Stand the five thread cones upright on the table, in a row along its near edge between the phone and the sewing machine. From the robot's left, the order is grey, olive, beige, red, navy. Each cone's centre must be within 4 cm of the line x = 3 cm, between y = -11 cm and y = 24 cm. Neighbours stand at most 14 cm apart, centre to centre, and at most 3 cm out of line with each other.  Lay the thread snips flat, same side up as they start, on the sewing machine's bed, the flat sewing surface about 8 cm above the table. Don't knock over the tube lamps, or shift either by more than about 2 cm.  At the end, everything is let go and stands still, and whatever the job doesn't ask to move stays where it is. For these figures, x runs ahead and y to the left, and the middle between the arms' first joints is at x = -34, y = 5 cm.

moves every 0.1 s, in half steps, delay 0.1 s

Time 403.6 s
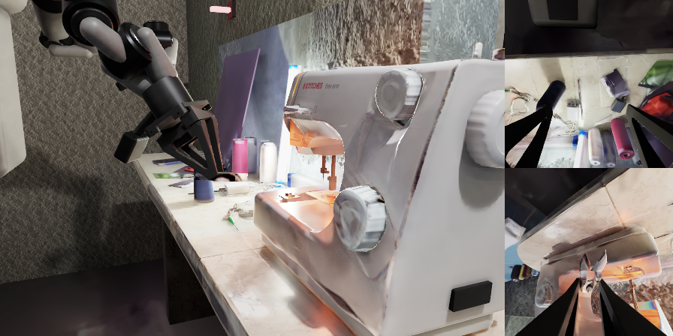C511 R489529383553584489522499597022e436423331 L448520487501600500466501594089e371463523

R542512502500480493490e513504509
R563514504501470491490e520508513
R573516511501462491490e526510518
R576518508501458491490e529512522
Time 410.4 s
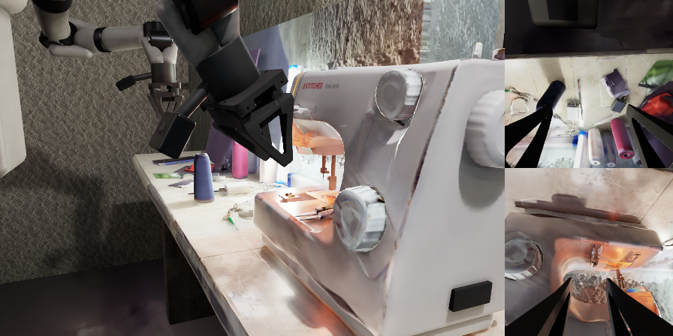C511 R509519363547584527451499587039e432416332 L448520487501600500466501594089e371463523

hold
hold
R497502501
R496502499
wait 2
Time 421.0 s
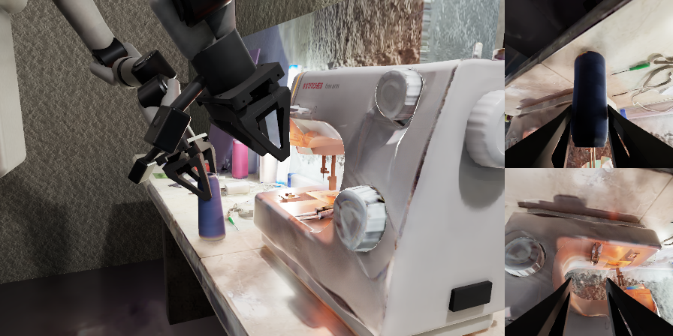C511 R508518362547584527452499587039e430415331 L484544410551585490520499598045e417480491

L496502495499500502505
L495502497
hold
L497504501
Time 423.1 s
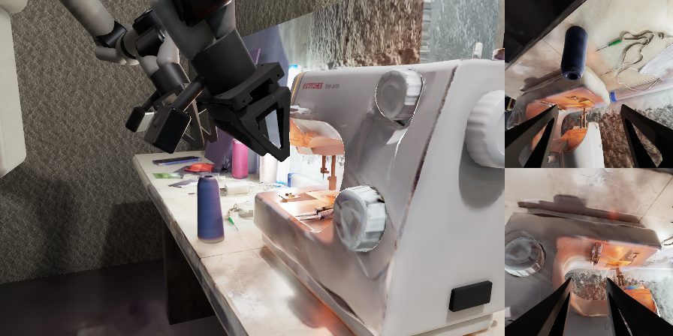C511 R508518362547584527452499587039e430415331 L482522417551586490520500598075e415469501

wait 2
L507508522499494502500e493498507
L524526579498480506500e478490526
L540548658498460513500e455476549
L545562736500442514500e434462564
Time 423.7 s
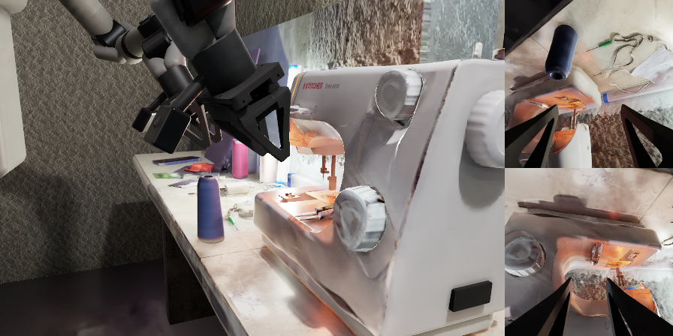C511 R508518362547584527452499587039e430415331 L485524427549587493512501599075e412467504

L533558796502430511500e417448569
L513534826501426506500e409438566
L498516702502456501500e444462537
L484498695504460498500e446460529
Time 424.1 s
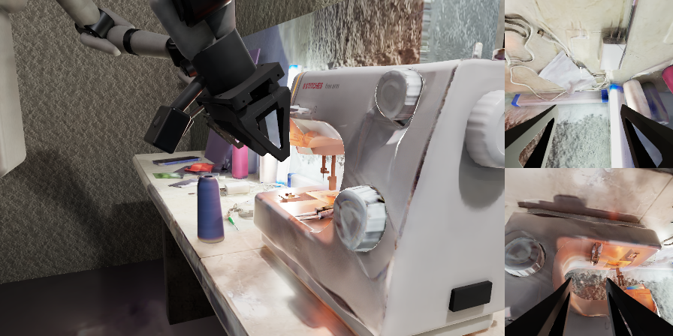C511 R508518362547584527452499587039e430415331 L492531483543589516467499594075e398457516

L474480705500458493500e442452526
L467464748510448490500e436444527
L467474669509466494500e457462514
L485494550499490497500e485486504
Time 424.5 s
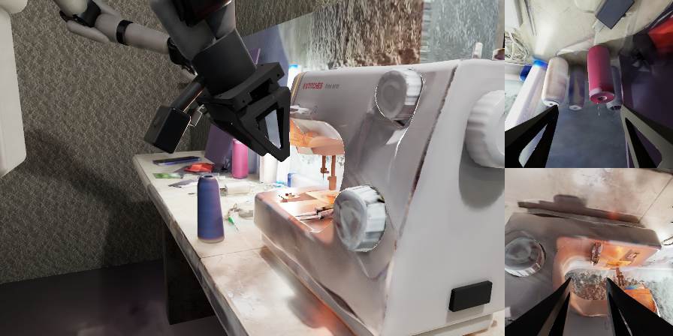C511 R508518362547584527452499587039e430415331 L487526524540586532441498580075e387448521

L497506501
L497508493
L498506496
L498506496
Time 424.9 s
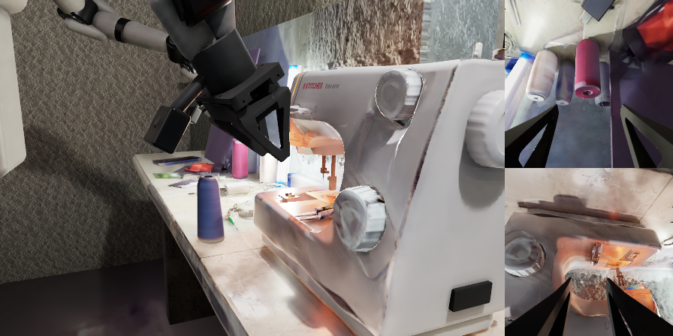C511 R508518362547584527452499587039e430415331 L486526527540586532439499579075e386447522

L499506497
L498504499
hold
hold
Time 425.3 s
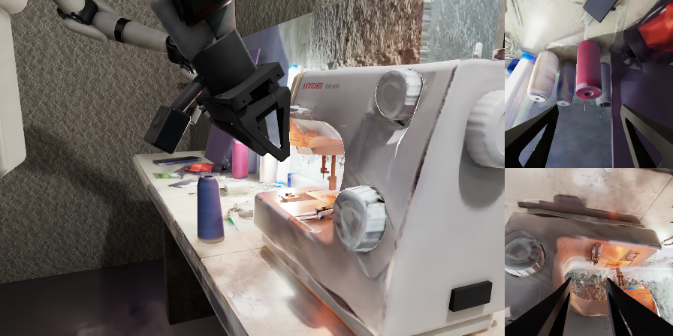C511 R508518362547584527452499587039e430415331 L486526527540586532439499579075e386447521

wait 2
L507510504e507508497
L517534514e521524495
L533560520e538544487
L539578507e548556482
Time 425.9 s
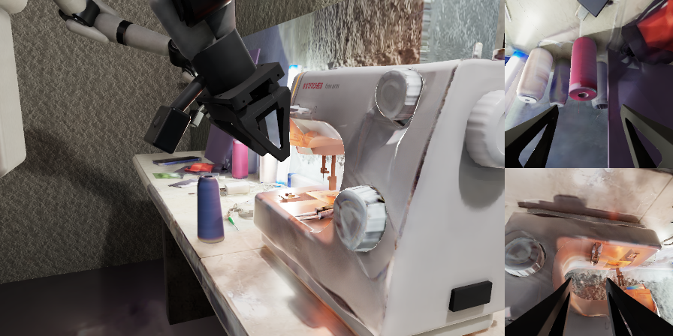C511 R508518362547584527452499587039e430415331 L488529531540585533438499578075e388449521

L533582494e545554480
L522556489e533538484
L515524486e516518491
L509506487
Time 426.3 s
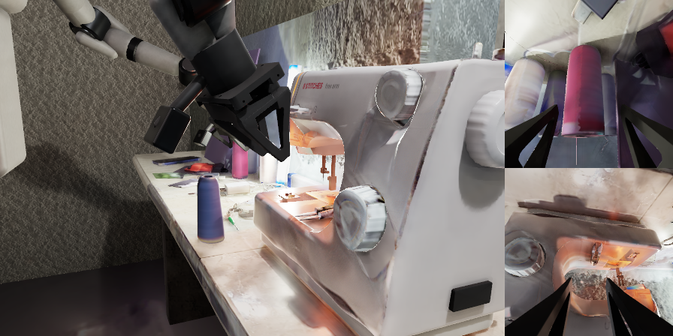C511 R508518362547584527452499587039e430415331 L492542533540586532438499579075e394457518

L507502493
L507502493
L507502493
L507502493
L504502493
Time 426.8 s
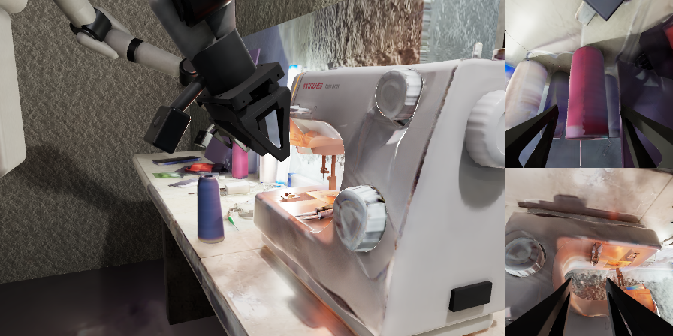C511 R508518362547584527452499587039e430415331 L493542532540586532439499579075e395457518

hold
hold
hold
hold
L500500500500500500460
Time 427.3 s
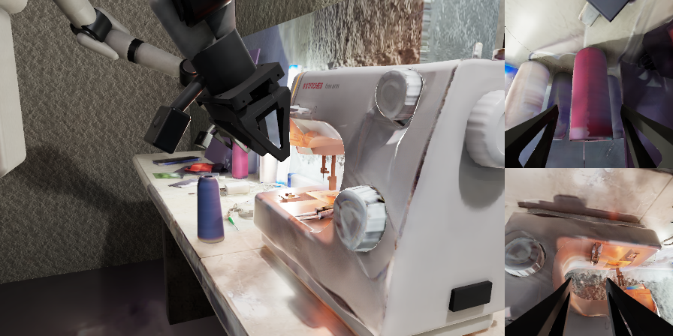C511 R508518362547584527452499587039e430415331 L493543531541586532439499579075e395458518

L500500500500500500460
L500500500500500500460
L500500500500500500460
L500500500500500500460
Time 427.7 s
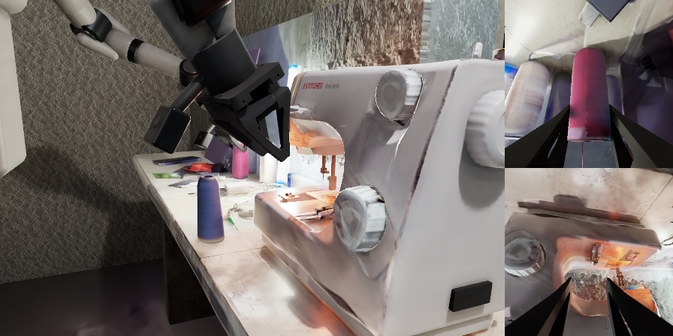C511 R508518362547584527452499587039e430415331 L493543531541586532439499579043e395457518

L500500500500500500460
L500480500
L500460500
L499432502
L498410513
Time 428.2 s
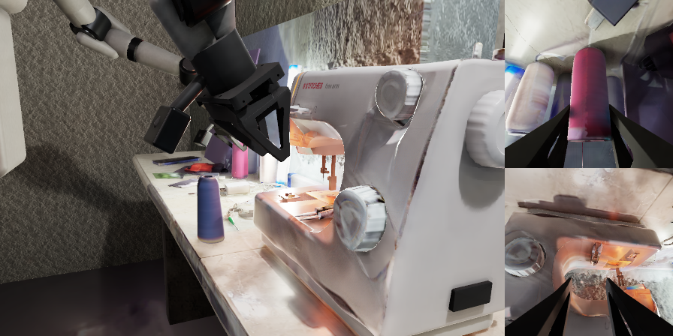C511 R508518362547584527452499587039e430415331 L493540529540587530440500580043e394456518

L499414519
L499430516
L495460511
L496478509
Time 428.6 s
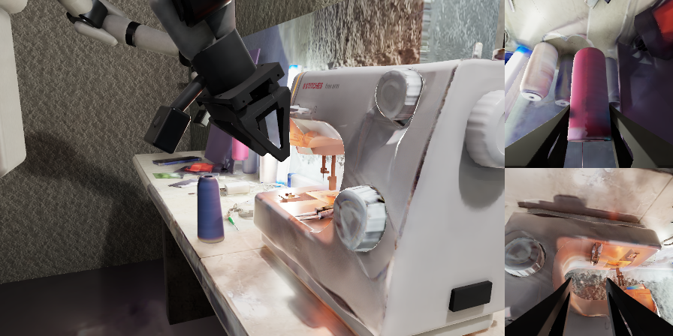C511 R508518362547584527452499587039e430415331 L493528530540586531440500580043e392449520

L496490509
L495490511
L496490509
L497492508
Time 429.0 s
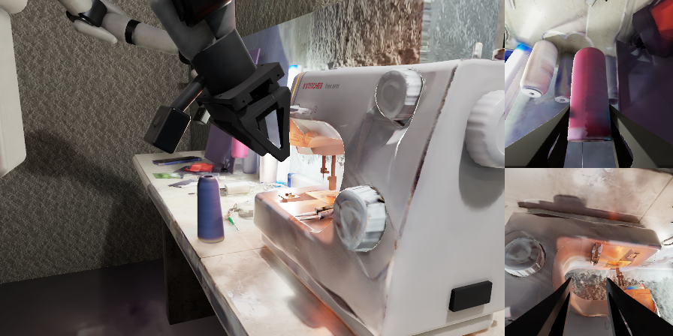C511 R508518362547584527452499587039e430415331 L493527530540586531439500579042e392448520

L501494503
L501496503
hold
hold
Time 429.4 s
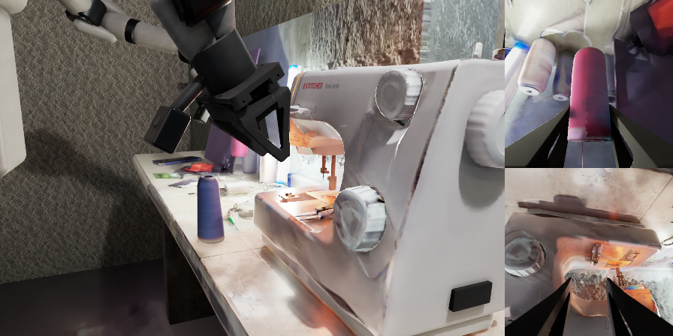C511 R508518362547584527452499587039e430415331 L493526531540586531439500579042e392448520

hold
hold
L507506468499508502490e507504497
L520522385499530504490e524512490
L532536272498560503490e546520478
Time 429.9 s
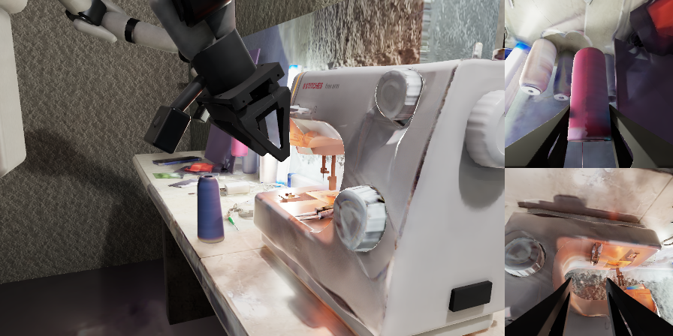C511 R508518362547584527452499587039e430415331 L493526529540586531441498581042e393448519

L524540166493586503490e570530465
L515516271493558500490e550522473
L495498269496562495490e553516468
L460494238503578492490e561512460
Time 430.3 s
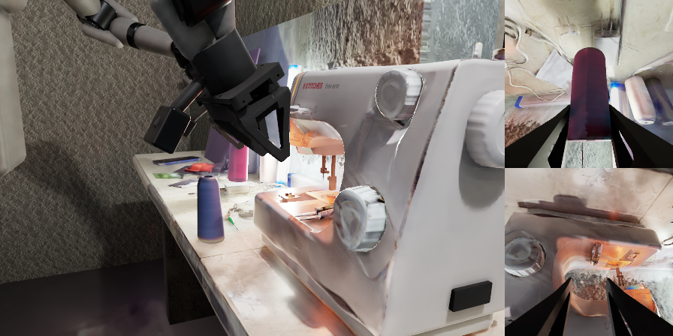C511 R508518362547584527452499587039e430415331 L494532480547588509482499598042e402452515

L455498271495562497490e550514466
L441488295493556496490e545512465
L439488347503552492490e540504467
L428488342498550496490e539508468
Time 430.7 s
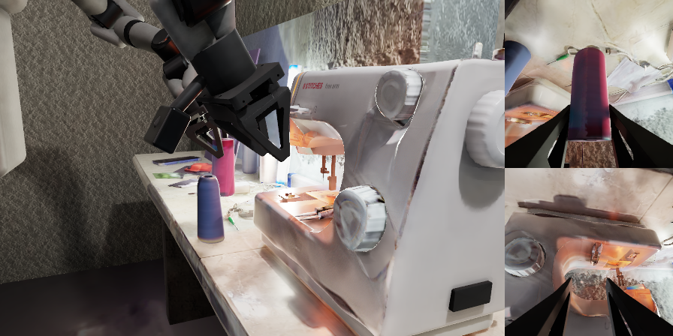C511 R508518362547584527452499587039e430415331 L484532441548587490524498597042e410453509

L470488417495524497490e521506483
L504494483499506497490
L507498497
L503498492
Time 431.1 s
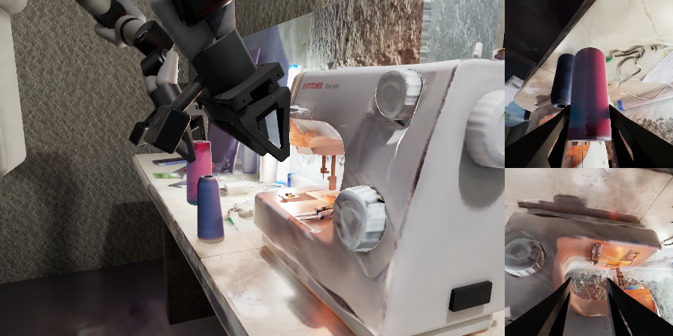C511 R508518362547584527452499587039e430415331 L477531426546586480539500592042e414454506

L501500491
L501500491
L503500492
L500500493
L499500497
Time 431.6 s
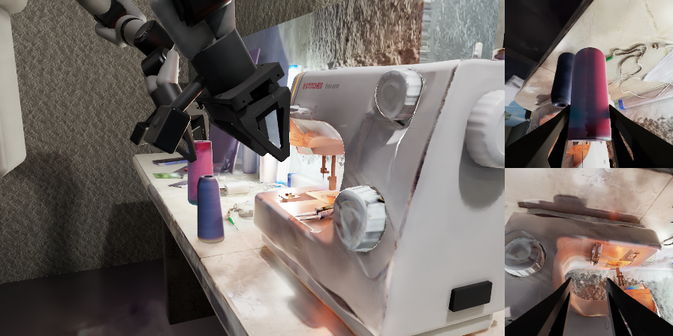C511 R508518362547584527452499587039e430415331 L477530425547586480540500592042e414454506

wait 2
L499518497
L498536496
L497548498
L491552496
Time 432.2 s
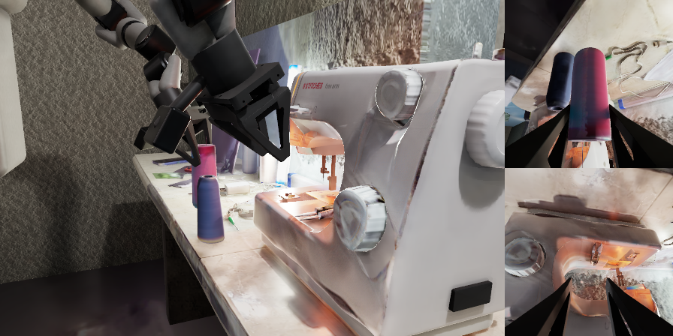C511 R508518362547584527452499587039e430415331 L478534426548586480540499592042e415455505

L495538497
L498526496
L498518496
L498514499
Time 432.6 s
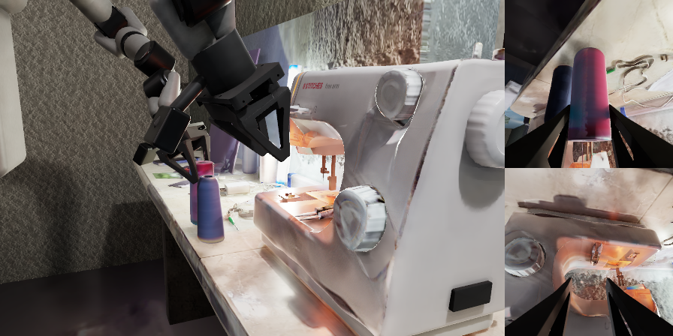C511 R508518362547584527452499587039e430415331 L478541425547586480540499592042e415459504

L497508498
L497506498
L498504496498500499520
L497504498498500499520
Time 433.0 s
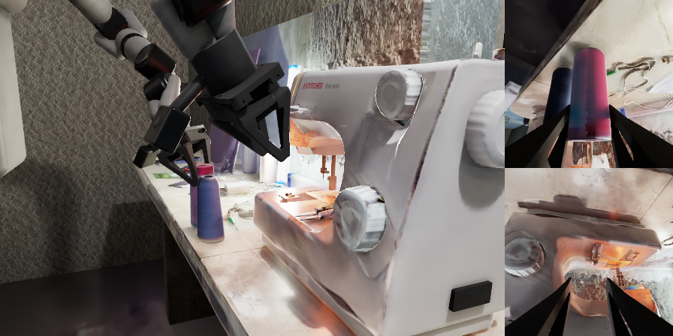C511 R508518362547584527452499587039e430415331 L478542425548586480540499592043e415460503

L496504499500500500518
L496504499499498502505
L496502499
hold
